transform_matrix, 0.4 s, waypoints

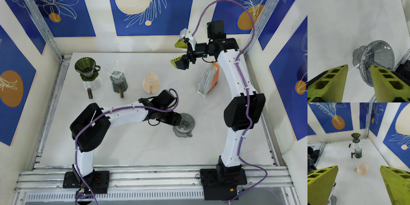R 452 -96 329, 23 90 -38, 97 -24 0, 92. L 260 -99 78, 16 -55 -82, -51 -76 41, 47. Camera -170 3 967, 51 -1 -86, -2 -100 -1
right matrix: 0.094 0.970 0.225 0.452 0.363 -0.244 0.899 -0.096 0.927 -0.003 -0.375 0.329; gripper: 0.092
left matrix: 0.848 -0.507 0.156 0.260 -0.352 -0.759 -0.548 -0.099 0.396 0.410 -0.822 0.078; gripper: 0.047

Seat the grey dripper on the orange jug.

right matrix: 0.093 0.970 0.225 0.452 0.363 -0.244 0.899 -0.096 0.927 -0.002 -0.375 0.328; gripper: 0.093
left matrix: 0.833 -0.517 0.198 0.269 -0.337 -0.757 -0.559 -0.113 0.439 0.399 -0.805 0.075; gripper: 0.032
